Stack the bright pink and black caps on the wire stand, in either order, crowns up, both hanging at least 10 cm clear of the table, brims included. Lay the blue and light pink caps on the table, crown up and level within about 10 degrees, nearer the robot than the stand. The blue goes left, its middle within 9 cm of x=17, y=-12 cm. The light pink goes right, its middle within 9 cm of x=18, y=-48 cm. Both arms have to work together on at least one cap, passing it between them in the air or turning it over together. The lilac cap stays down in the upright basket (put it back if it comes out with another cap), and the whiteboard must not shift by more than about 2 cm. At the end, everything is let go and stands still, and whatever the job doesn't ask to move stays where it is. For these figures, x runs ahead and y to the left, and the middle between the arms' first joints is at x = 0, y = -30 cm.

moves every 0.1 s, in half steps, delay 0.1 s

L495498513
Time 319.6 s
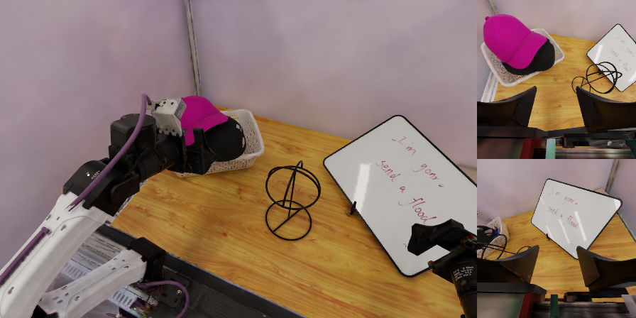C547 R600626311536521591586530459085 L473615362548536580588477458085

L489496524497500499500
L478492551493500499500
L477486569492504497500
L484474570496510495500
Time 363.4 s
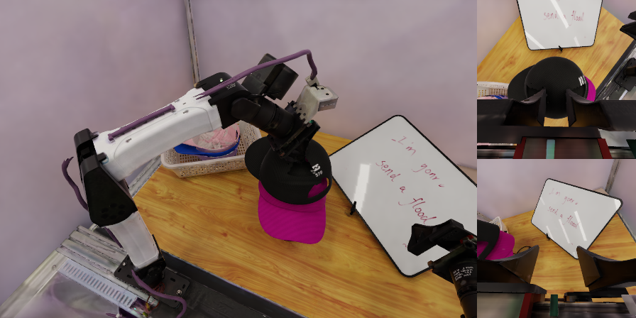C547 R600626311536521591586530459085 L535610355575563518525497403033

L498530505
L498530505500496504540
L495530504499496507540
L495530504497496508539
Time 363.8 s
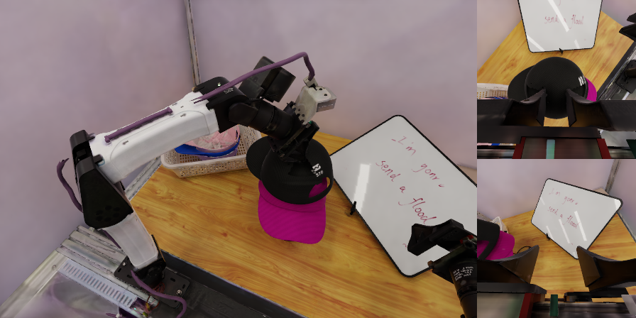C547 R600626311536521591586530459085 L535610355577562518525498403068

L495526504499496507506
L495526504499496507500
L495526504499496507500
L495522504498496505500
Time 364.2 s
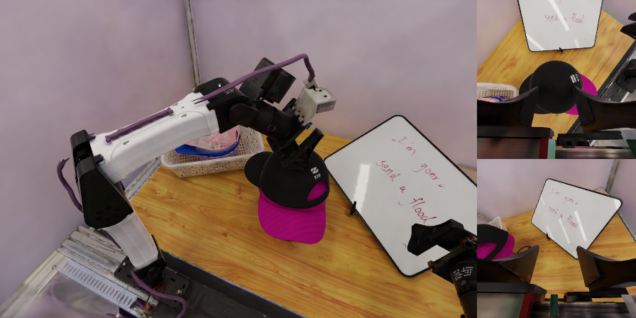C547 R600626311536521591586530459085 L535612355576563518525498403073

L497514503
L497510503
L496506502
L498504501
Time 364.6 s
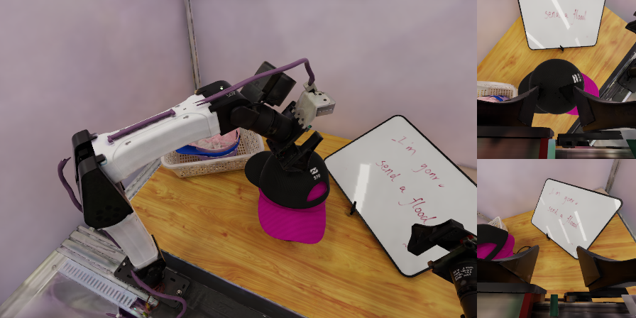C547 R600626311536521591586530459085 L535613356575563519526498403073

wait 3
L498494501
L498486501
L498462501
L498440501
L489430505499496498460
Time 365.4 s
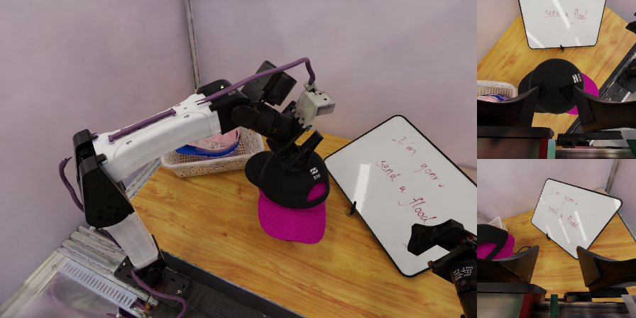C547 R600626311536521591586530459085 L535611356574564519527497404073

L477436508496492495460
L453472518489480490462
L439498531484468483489
L424510541481460476493
